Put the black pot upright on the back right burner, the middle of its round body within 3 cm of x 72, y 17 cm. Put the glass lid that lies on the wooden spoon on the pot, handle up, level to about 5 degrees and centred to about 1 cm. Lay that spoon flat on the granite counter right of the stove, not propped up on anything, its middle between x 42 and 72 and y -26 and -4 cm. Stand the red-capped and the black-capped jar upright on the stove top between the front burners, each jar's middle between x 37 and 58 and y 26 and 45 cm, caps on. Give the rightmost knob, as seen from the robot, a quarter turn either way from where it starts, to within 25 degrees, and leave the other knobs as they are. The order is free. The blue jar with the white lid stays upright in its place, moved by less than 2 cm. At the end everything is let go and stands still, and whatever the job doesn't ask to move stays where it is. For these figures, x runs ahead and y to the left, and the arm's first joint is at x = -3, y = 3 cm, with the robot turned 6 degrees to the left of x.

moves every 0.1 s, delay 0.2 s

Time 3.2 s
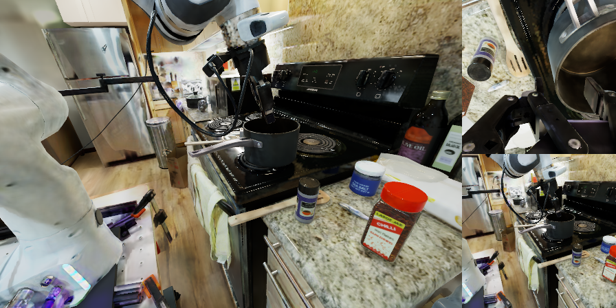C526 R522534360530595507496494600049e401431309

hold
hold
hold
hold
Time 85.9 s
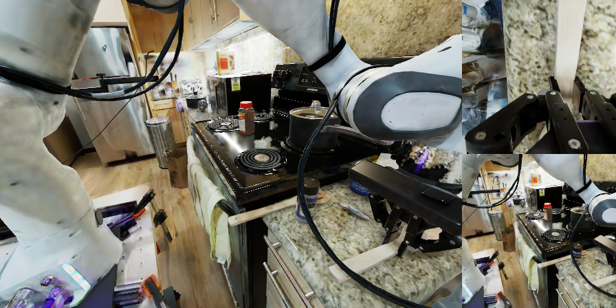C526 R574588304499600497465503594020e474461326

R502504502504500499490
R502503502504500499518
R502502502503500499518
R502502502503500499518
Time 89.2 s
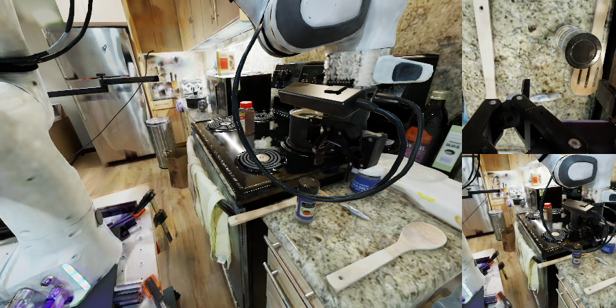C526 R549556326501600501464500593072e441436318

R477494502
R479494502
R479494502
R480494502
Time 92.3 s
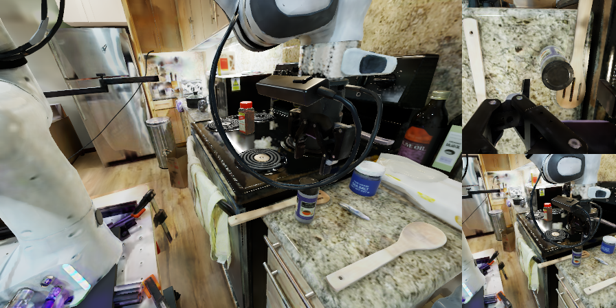C526 R539553328499600500465500594072e434433314

R502529500
R502543500
R501552500
R500555500
R500540501
R500527501
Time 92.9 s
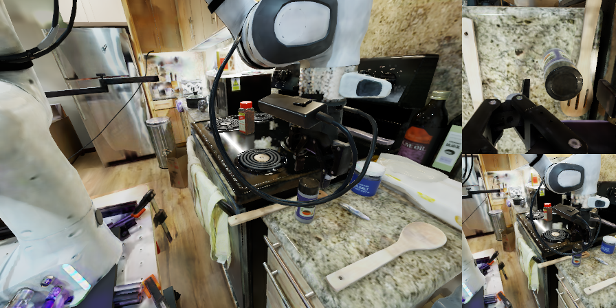C526 R540563328499600499465501594072e438435317

R500515503
R499507505503499498500
R499504505503499498500
R498503505503499498500
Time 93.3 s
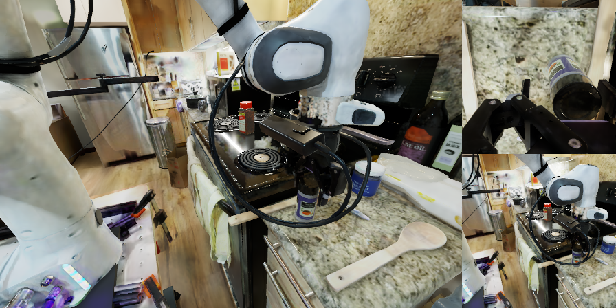C526 R540572327499600497465502594072e444438322

R497503505
R497503505503499499460
R497503504503500499460
R497503504503500499460
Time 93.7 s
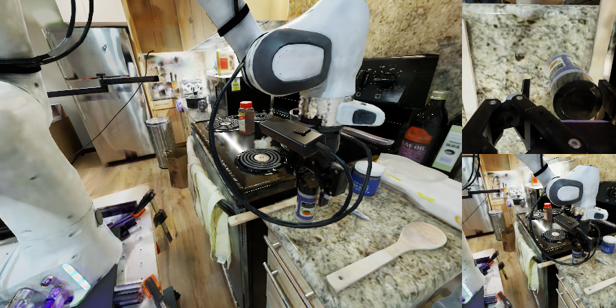C526 R540572327499600498465502594071e444438322

R497502503502500499460
R497501501501500500460
R497501500501500500460
R497501500501500500460
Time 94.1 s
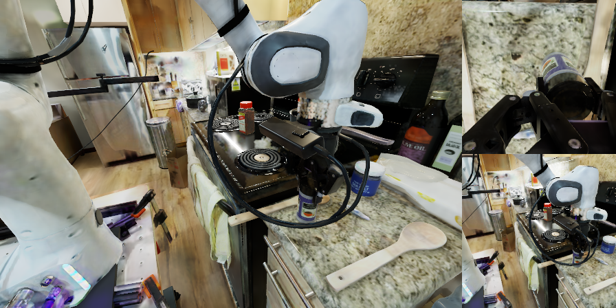C526 R540573328500600499465501594046e444438322

R497501500500500500460
R497501500
R497501501
R497501501
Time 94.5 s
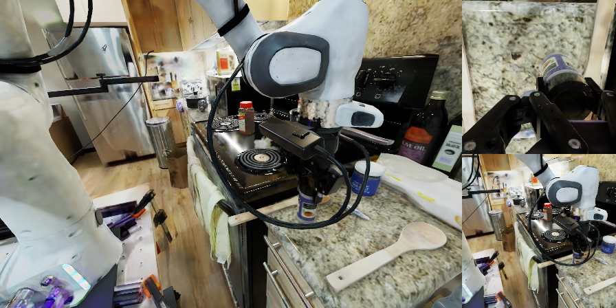C526 R540573328500600500465500594046e444437321

R497501501
R497489501
R497476501
R497464500
R497452500
R497457500
R498466499
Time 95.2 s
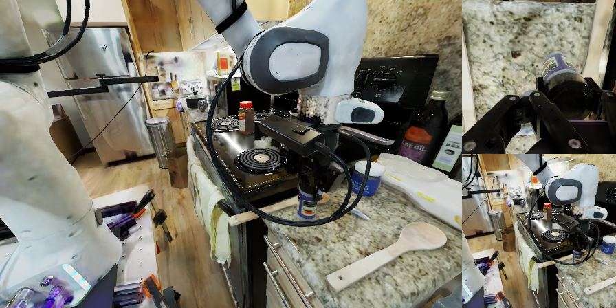C526 R540570328501600500464500593046e442437320

R499478497
R499486495
R500491496
R501494497
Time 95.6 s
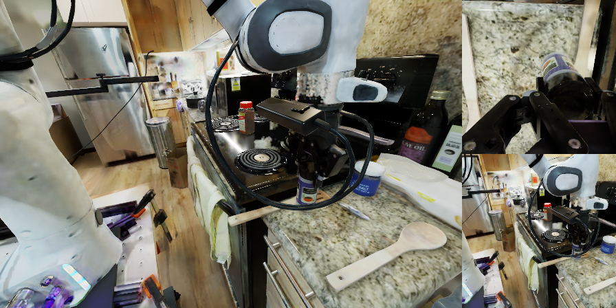C526 R539562329501600501464500593046e437435317

R502496500
R501498501
R501500502
hold
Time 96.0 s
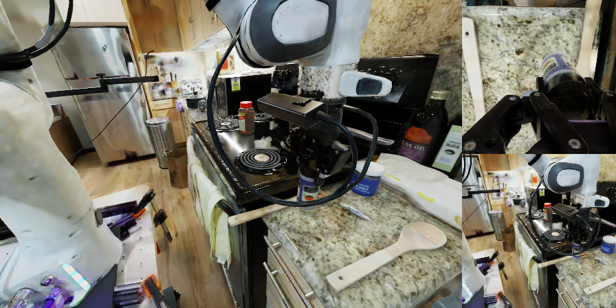C526 R539560328500600500465500594046e437434316

hold
hold
hold
hold
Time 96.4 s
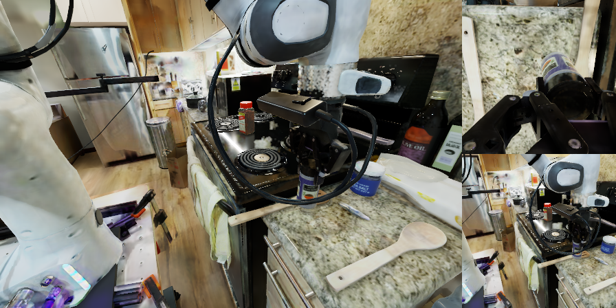C526 R539560328500600499465501594046e436434316

R495495512
R490490525
R485484537
R486484534
R484482536
R482482535
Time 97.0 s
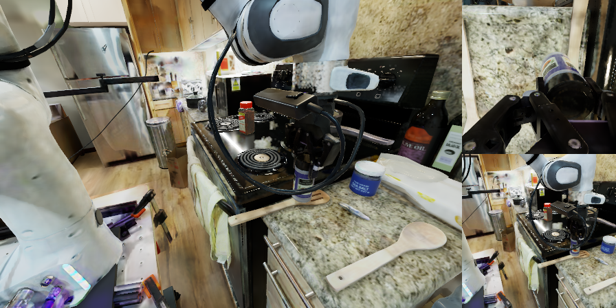C526 R538559334500600499465501594046e435434316

R480481538
R482484532
R481485534
R481486536
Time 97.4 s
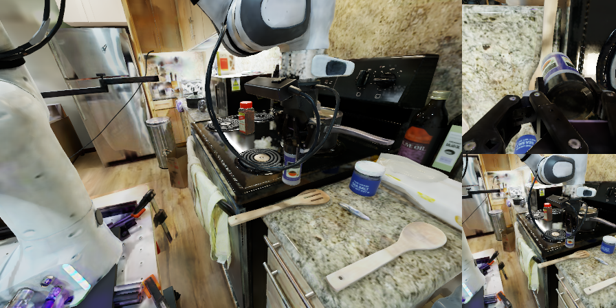C526 R534554345500600499465501594046e432433315

R479485540
R482488533
R482488535
R483489536
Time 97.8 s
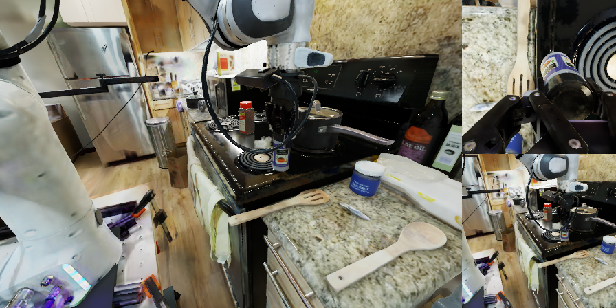C526 R529550356500600499465501594046e429432315

R482488540
R485490534
R485492536
R485493537
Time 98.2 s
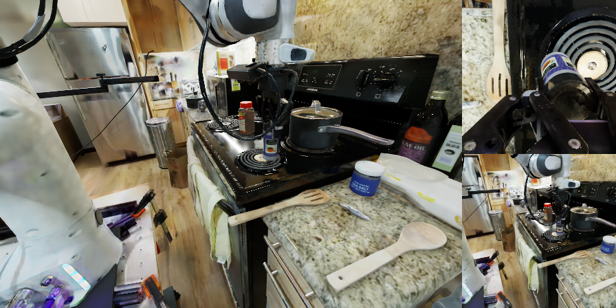C526 R524547366500600499465501594046e427432316

R483494542
R486496535
R486500538
R487503540
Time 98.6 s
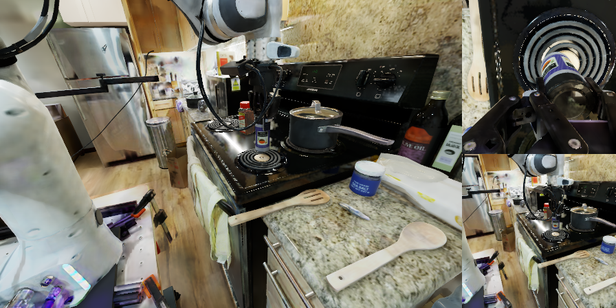C526 R520545377500600499465501594046e426432317

R486506545
R489507539
R488510541
R488512543
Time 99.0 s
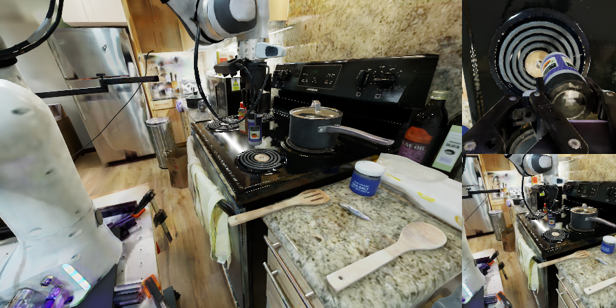C526 R515544388501600499464501593046e426432320

R486514547
R489513541
R489514543
R489514544
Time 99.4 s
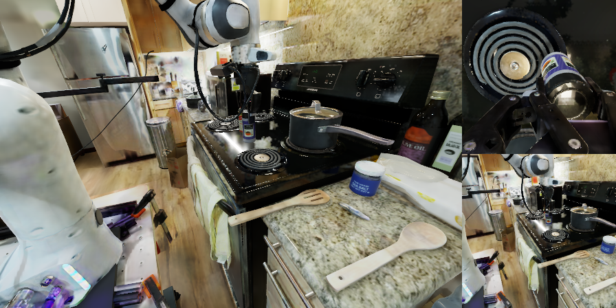C526 R511546398501600498464502593046e428433324

R489514546
R490514543
R493518536
R496521527
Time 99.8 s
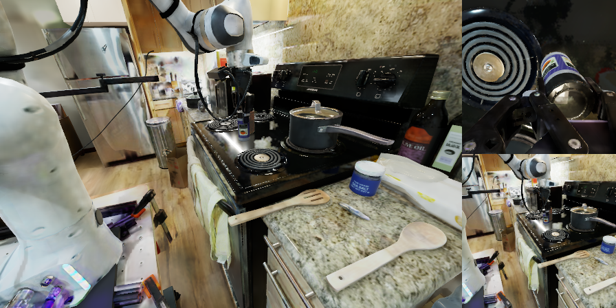C526 R507549408501600498464503593046e430435330

R498522521503501501490
R499521518503501501490
R499518516503501501490
R498515515503501501490
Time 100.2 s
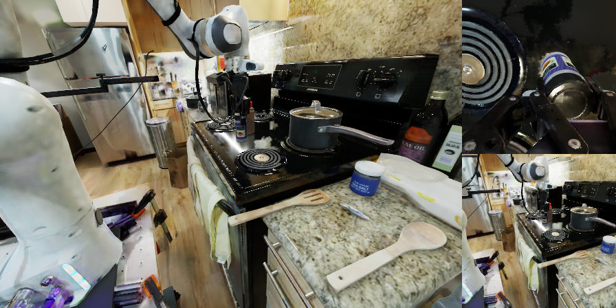C526 R505553414501600497464503593046e432436334

R498512514503500501490
R498512513503500501490
R499513512503500501490
R499513511503501501490
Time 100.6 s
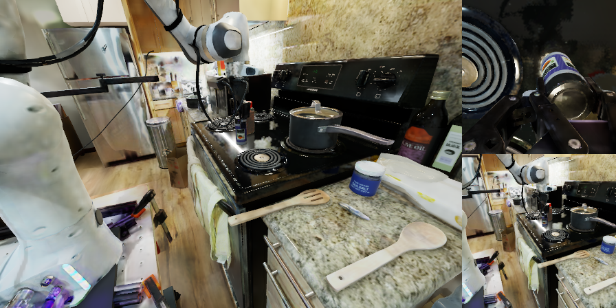C526 R505556415501600497464503593046e433437336

R499512510503501501490
R499510510503501501490
R499508510503501501490
R499506510503500501531
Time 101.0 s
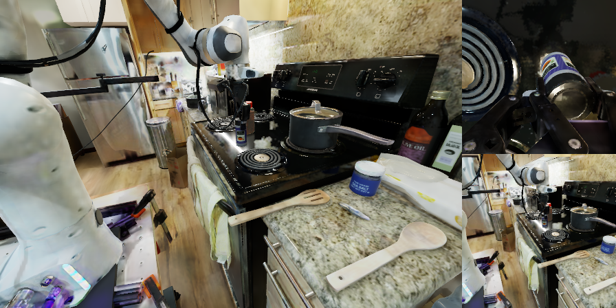C526 R505558416501600497464503593046e434438337

R499506510503500501531
R499506509503500501531
R499506507502500501522
R499507504501500501512
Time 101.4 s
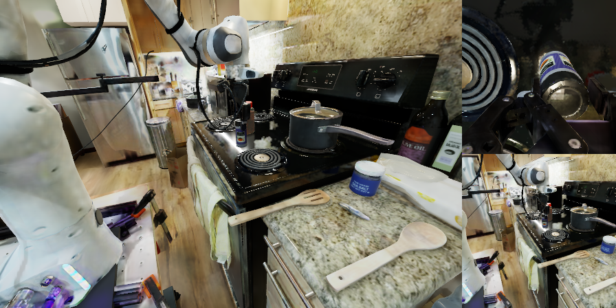C526 R505558417501600498465502594059e434438337

R500506501
R501503499
hold
hold
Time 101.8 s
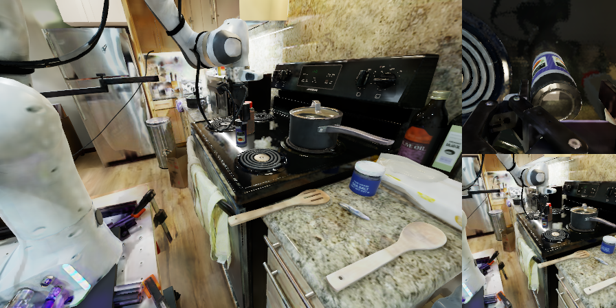C526 R504560418500600499465500594076e434439338

R500498500
hold
hold
hold
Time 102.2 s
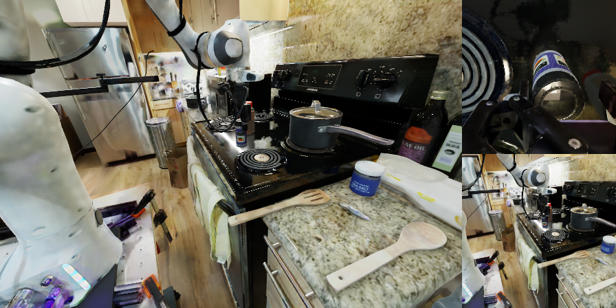C526 R505560418500600500465500594076e435439338

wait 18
R499475499
R499451499
R500428500
R501415500
R502437500
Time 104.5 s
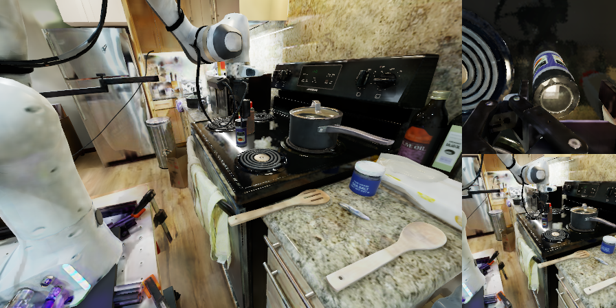C526 R504554418499600499465500594076e433437336

R503465499
R504491500
R505506500
R506509501
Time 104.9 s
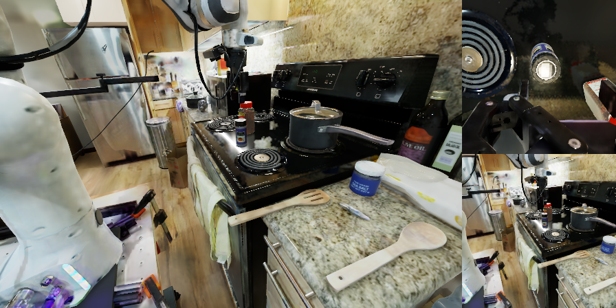C526 R503533418499600501464498593076e428434329

R506508501
R506506502
R506503502
R506500503
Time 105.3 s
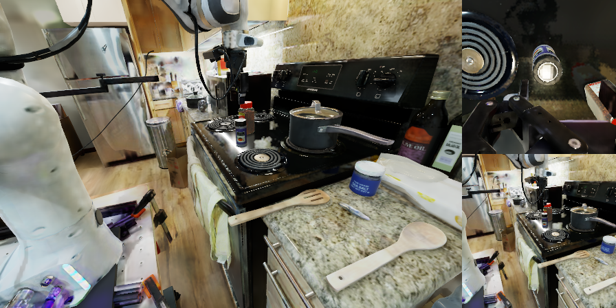C526 R503535418498600500464499593076e429434330

R505498504
R503498503
R501499502
hold
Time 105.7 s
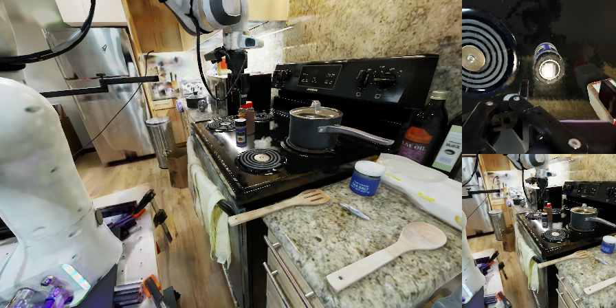C526 R505535418499600499464501593076e429435331

hold
hold
hold
hold
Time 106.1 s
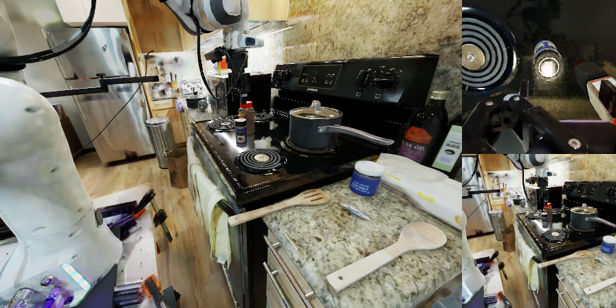C526 R505535418500600499465500594076e429435331

hold
hold
hold
hold
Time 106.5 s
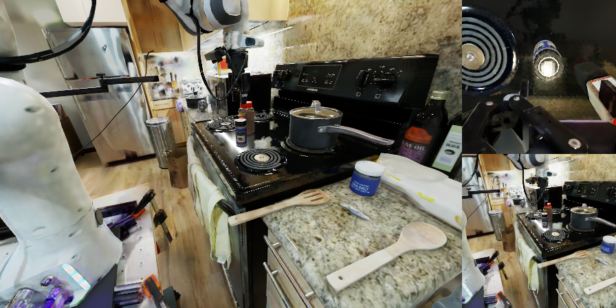C526 R505535418500600499465500594076e429435331

hold
hold
hold
hold
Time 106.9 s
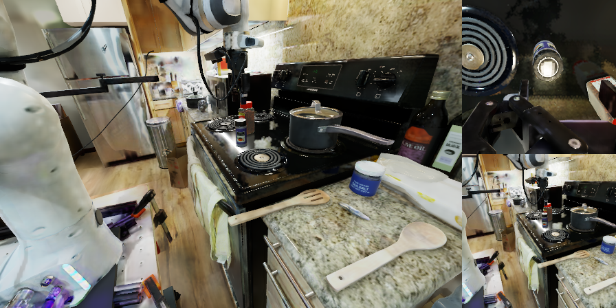C526 R505535419500600499465500594076e429435331

done
